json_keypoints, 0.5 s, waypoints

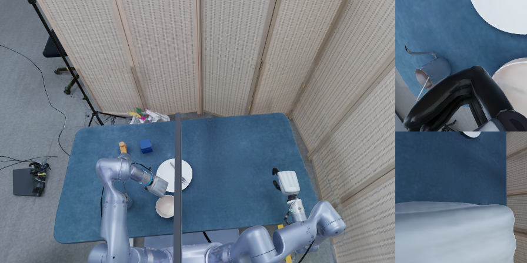R 333 -406 233, 46 47 -75, 83 8 56, 24, tips -13 100 106, -31 123 131, -29 79 78, -42 81 65, -57 77 56. L 343 185 116, 0 54 -84, -32 -80 -51, 27, tips 11 93 113, 30 118 142, 31 72 91, 42 74 73, 59 72 66. Camera -94 -32 1301, 55 -2 -83, -6 -100 -1
{"right": {"points": [277.4, -462.0, 323.2, 314.5, -407.8, 220.3, 351.2, -404.1, 245.1], "thumb": [-13.3, 100.2, 106.0], "index": [-31.1, 123.3, 131.0], "middle": [-29.1, 78.7, 77.9], "ring": [-42.4, 81.2, 65.2], "little": [-56.7, 76.9, 56.4]}, "left": {"points": [342.0, 120.6, 217.5, 335.0, 166.9, 104.6, 350.1, 203.9, 128.4], "thumb": [11.2, 92.6, 112.6], "index": [30.1, 117.8, 142.2], "middle": [31.2, 71.9, 91.0], "ring": [42.0, 73.7, 72.6], "little": [58.9, 72.4, 65.5]}}

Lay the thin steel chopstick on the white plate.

{"right": {"points": [277.5, -462.2, 323.1, 312.1, -407.9, 218.7, 353.5, -403.9, 246.6], "thumb": [-13.2, 100.3, 105.7], "index": [-31.0, 122.9, 130.9]}, "left": {"points": [266.5, 185.9, 209.8, 260.8, 276.3, 126.7, 296.6, 295.2, 162.1], "thumb": [11.1, 92.8, 112.2], "index": [30.0, 117.0, 142.0]}}
